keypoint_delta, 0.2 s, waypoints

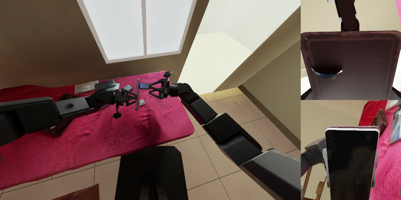R 7 373 294, -100 0 1, 1 94 33, 99. L -69 389 250, 100 0 -1, 0 95 31, 73. Base. Camera 563, 1 85 53, 100 -1 0

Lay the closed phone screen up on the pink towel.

R495499500500496499500504503 L499497508501485498501516504 B500500500
